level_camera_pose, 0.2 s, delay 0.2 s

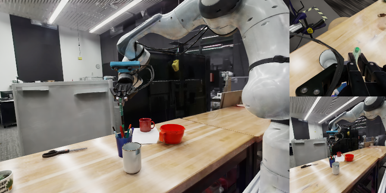R -104 77 595, -7 67 -74, -100 -1 8, 13. Camera 337, 0 9 100, 100 3 0
R474519399493567426400499508013

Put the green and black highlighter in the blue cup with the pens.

R473534401493569428400499509000
